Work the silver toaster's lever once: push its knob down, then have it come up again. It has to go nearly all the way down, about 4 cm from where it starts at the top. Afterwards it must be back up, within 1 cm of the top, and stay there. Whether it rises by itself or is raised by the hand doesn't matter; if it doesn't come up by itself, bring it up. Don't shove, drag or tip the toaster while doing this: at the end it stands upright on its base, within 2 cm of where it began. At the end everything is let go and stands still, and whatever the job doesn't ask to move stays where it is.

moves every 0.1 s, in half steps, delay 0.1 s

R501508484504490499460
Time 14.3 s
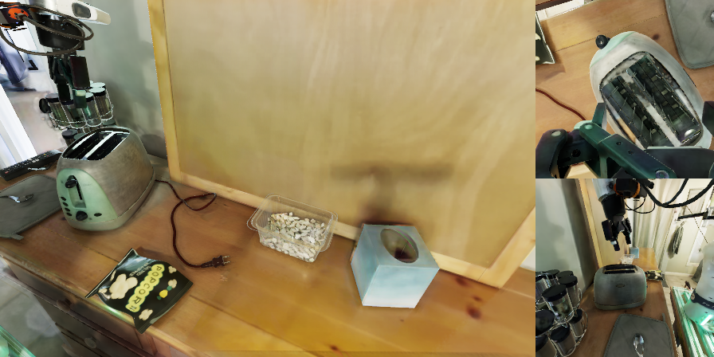C535 R395564399494597478424510564088e364488300

R503516467510480500460
R505530441518464499460
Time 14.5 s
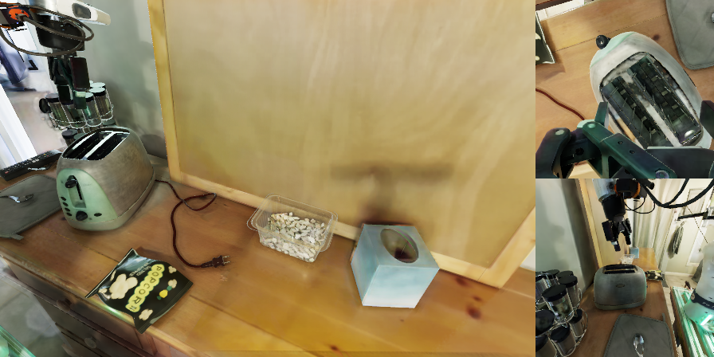C535 R395565399494597478422510562079e364488300

R507540418524454498460
R507546402528448498460
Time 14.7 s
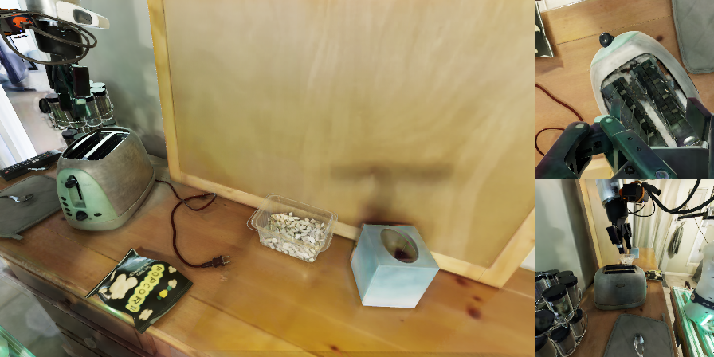C535 R396567396495598480417507556059e362488296

R503550394532444497460
R503554394532442495460
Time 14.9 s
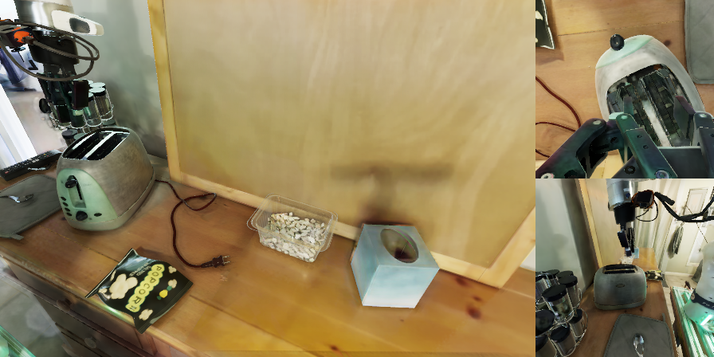C535 R397571391497599485411504545038e359489288

R501560394534442495467
R501558407532446495478
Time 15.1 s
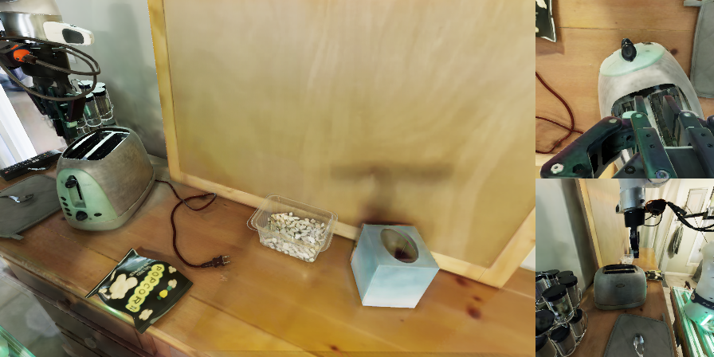C535 R397574384498600492405501532017e356492278

R501556417530450495488
R502544437524460496500
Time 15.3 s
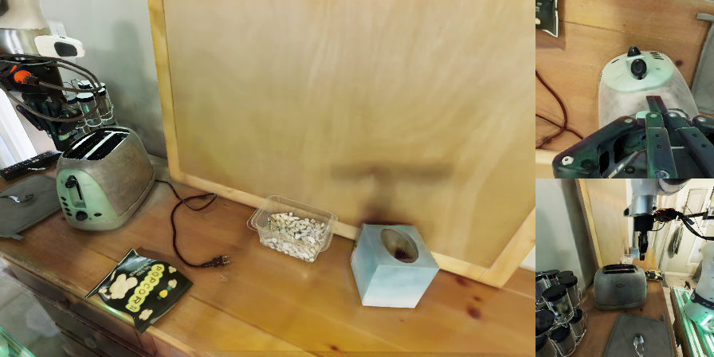C535 R397580376499600499401499517000e354497265

R501534453519468495500
R500518474514480496500
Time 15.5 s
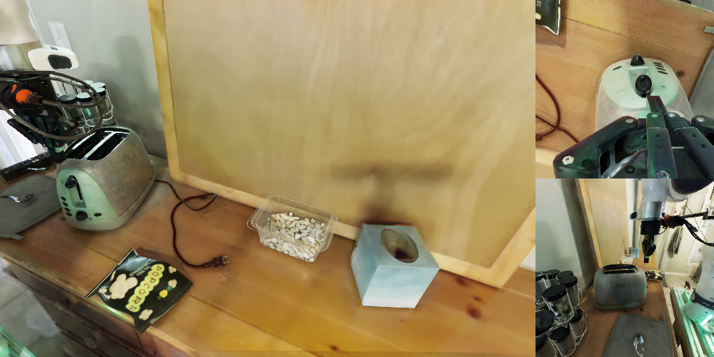C535 R397583372499600504400499509000e352501259

R502508488510488496500
R503502495508492497500
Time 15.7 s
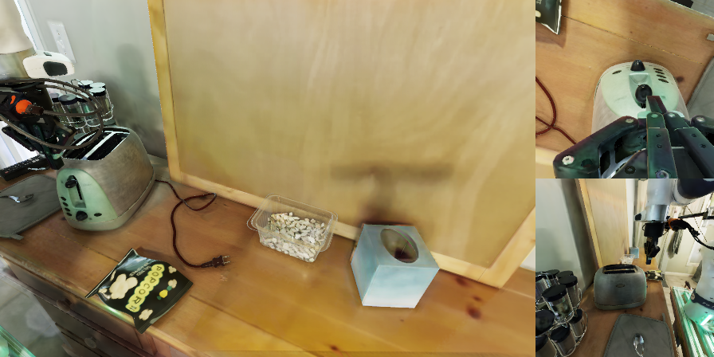C535 R397584370499600506400499506000e352503256

R504500501506494497500
R506500501504496497500
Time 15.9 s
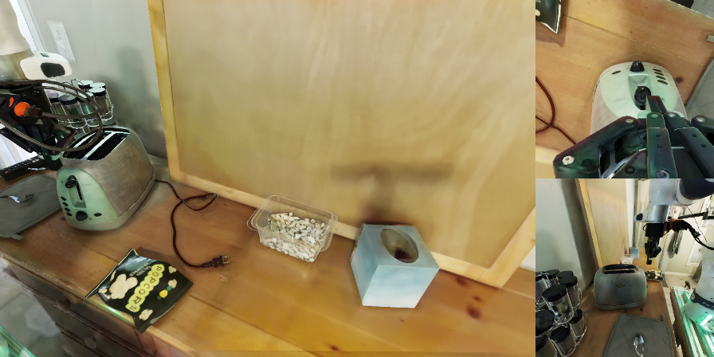C535 R397584370499600506400499505000e351504255

R506500501
R504500501
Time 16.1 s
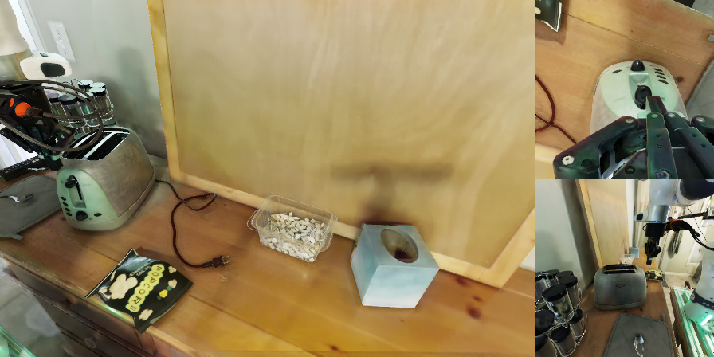C535 R397584370499600507400499505000e352504254

hold
hold
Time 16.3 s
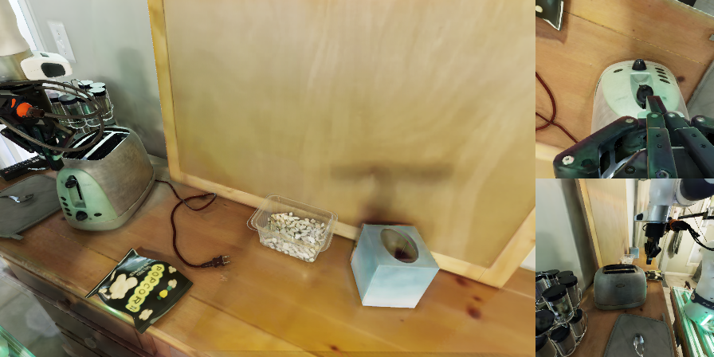C535 R397584370500600507400500504000e352504254

hold
hold
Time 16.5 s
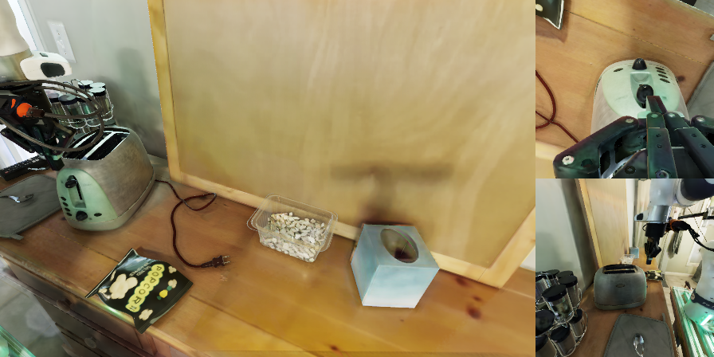C535 R397584370500600508400500504000e352504254

R500518502
R501534506
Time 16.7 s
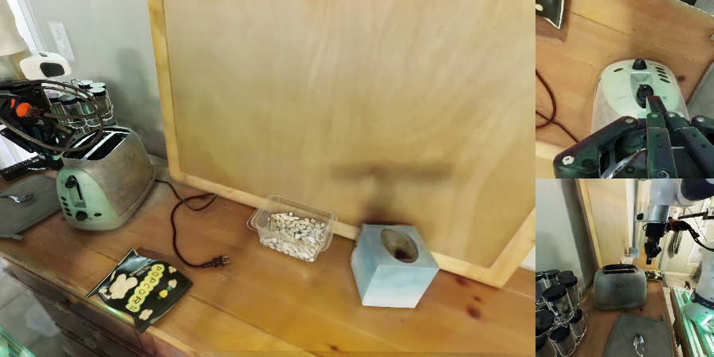C535 R397584370500600508400500504000e352505253

R501550506
R501560504
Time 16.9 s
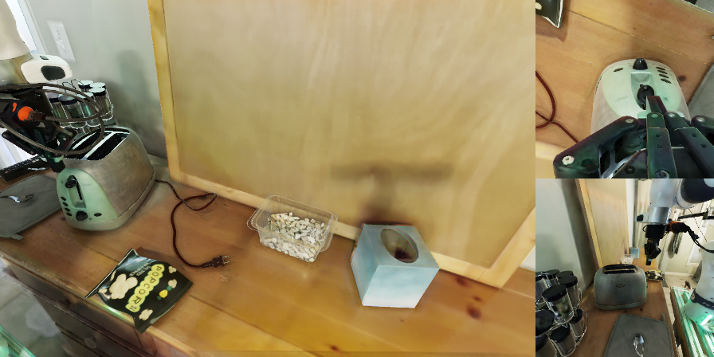C535 R397587370501600509400500503000e352504254

R501560504
R501558504
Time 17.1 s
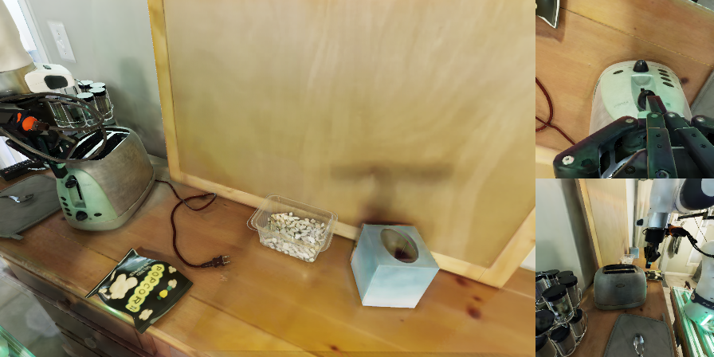C535 R397590370501600509400500503000e352504254

R503556504
R503554504
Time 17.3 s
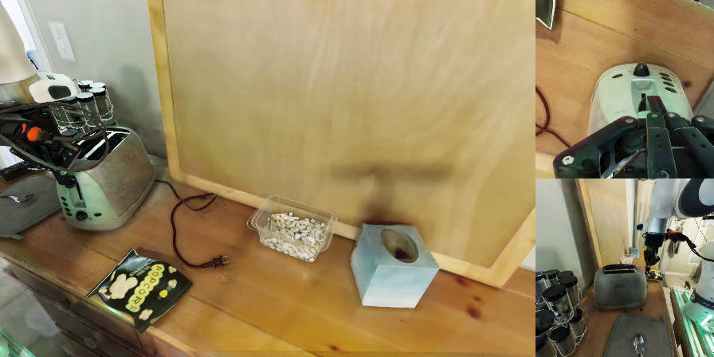C535 R397594371501600509400500503000e353503255

R503552504
R502552502
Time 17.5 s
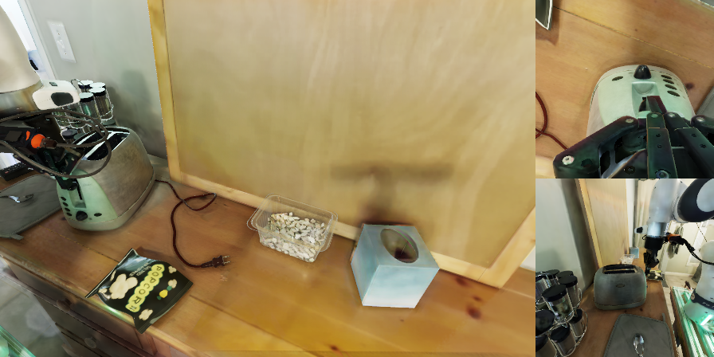C535 R397598371501600510400500503000e353503256

R502546500
R502542500
